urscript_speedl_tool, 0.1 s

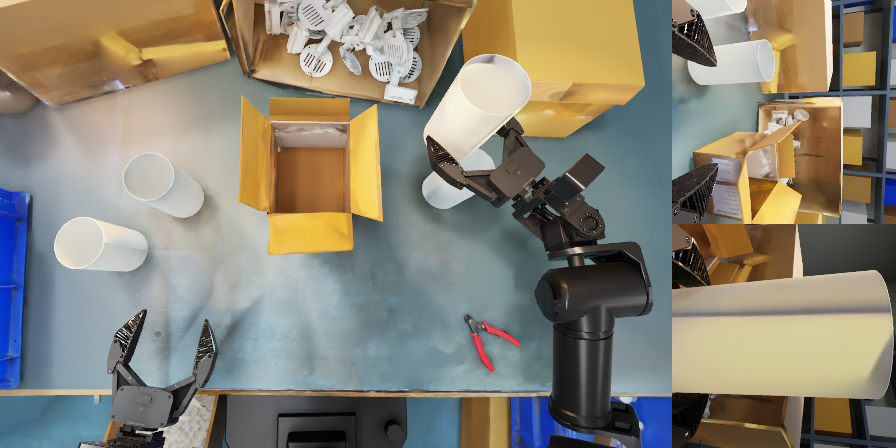R 203 596 272, -65 12 75, 75 0 66, 87. L -219 652 -31, 16 22 96, 99 -2 -16, 92. Camera 871, 4 99 16, 100 -5 0

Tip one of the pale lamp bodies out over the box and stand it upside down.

speedl(in_tool([0.028, -0.037, 0.133, 0.11, 0.00, -0.01]), a=5) # right
rq_move(44) # right
speedl(in_tool([0.000, 0.000, 0.000, 0.00, 0.00, 0.00]), a=5) # left
rq_move(0) # left
